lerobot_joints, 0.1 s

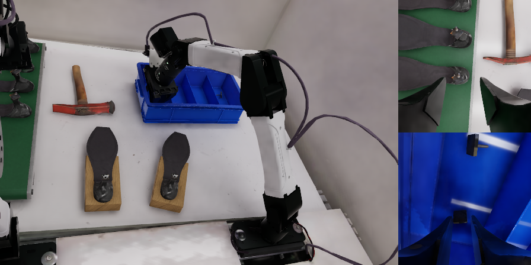R joints 26 134 109 -41 3 8, 460 -75 32, 34 13 -93, 29 -96 -3, 25. L joints 3 82 64 -24 6 -6, 389 302 185, 74 -6 -67, 6 -99 15, 46. Camera -267 192 715, 61 -39 -69, -25 -92 30
{"right_j1.pos": 26.2, "right_j2.pos": 134.2, "right_j3.pos": 108.9, "right_j4.pos": -41.4, "right_j5.pos": 2.7, "right_j6.pos": 8.3, "right_grip.pos": 29, "left_j1.pos": 2.8, "left_j2.pos": 81.5, "left_j3.pos": 64.0, "left_j4.pos": -23.9, "left_j5.pos": 5.6, "left_j6.pos": -6.2, "left_grip.pos": 53}

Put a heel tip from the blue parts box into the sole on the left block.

{"right_j1.pos": 26.3, "right_j2.pos": 134.4, "right_j3.pos": 109.1, "right_j4.pos": -42.0, "right_j5.pos": 2.7, "right_j6.pos": 8.6, "right_grip.pos": 29, "left_j1.pos": 2.8, "left_j2.pos": 81.5, "left_j3.pos": 64.0, "left_j4.pos": -23.9, "left_j5.pos": 5.6, "left_j6.pos": -6.2, "left_grip.pos": 53}
